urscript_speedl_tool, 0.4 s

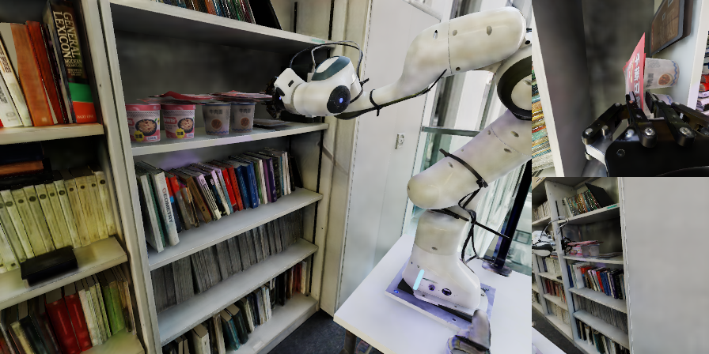R -8 23 957, -56 0 83, 1 100 0, 25. Camera 601, 0 31 95, 100 -1 0

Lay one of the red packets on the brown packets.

speedl(in_tool([-0.001, -0.078, 0.000, 0.00, 0.00, 0.00]), a=5)
rq_move(212)
